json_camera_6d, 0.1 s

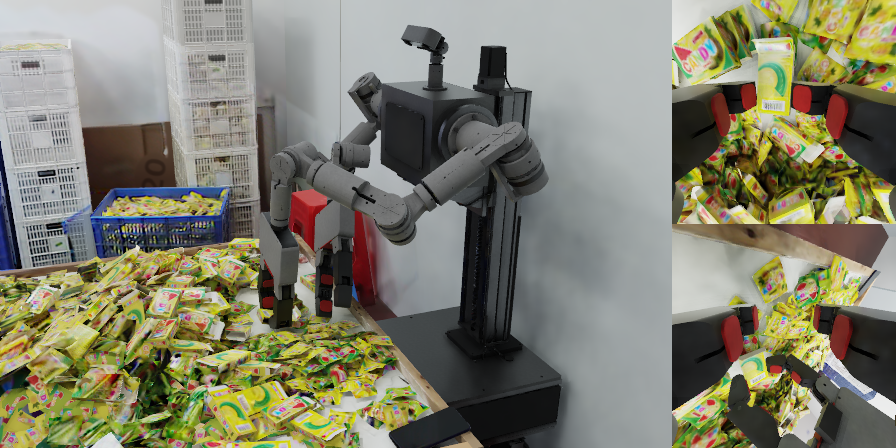R -10 219 1797, -1 93 -36, 39 -32 -86, 106. L -161 254 1786, -9 86 50, 32 50 -81, 29. Camera 883, 0 -94 -34
{"right": {"position": [-0.010, 0.219, 1.797], "rotation": [0.920, 0.154, 0.361, 0.392, -0.325, -0.861], "gripper": 0.106}, "left": {"position": [-0.161, 0.254, 1.786], "rotation": [0.944, -0.089, 0.319, 0.319, 0.496, -0.807], "gripper": 0.029}}

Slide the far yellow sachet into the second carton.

{"right": {"position": [-0.016, 0.217, 1.805], "rotation": [0.923, 0.149, 0.355, 0.385, -0.308, -0.870], "gripper": 0.106}, "left": {"position": [-0.161, 0.254, 1.786], "rotation": [0.944, -0.089, 0.319, 0.319, 0.496, -0.807], "gripper": 0.019}}
